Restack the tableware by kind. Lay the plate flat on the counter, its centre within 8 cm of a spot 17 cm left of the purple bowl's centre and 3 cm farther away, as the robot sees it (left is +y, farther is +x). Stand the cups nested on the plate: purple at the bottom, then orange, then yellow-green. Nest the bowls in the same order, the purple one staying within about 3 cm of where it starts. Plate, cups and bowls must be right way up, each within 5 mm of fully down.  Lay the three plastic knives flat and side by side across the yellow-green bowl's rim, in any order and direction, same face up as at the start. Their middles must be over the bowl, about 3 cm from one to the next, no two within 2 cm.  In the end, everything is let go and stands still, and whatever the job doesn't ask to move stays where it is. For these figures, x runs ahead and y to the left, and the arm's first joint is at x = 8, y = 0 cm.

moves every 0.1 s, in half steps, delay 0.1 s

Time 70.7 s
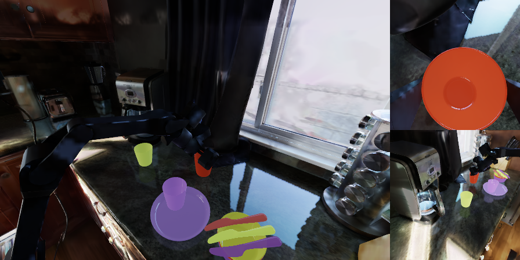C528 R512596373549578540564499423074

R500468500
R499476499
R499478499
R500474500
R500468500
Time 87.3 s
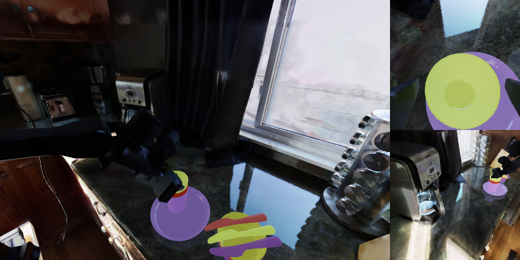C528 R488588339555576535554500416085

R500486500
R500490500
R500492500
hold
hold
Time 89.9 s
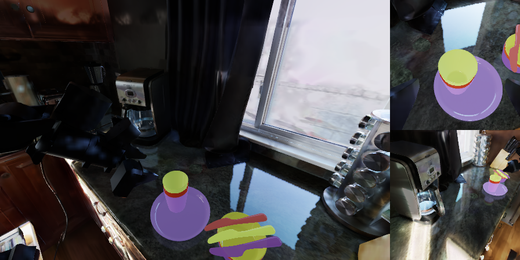C528 R473570329565565540553499416085

done
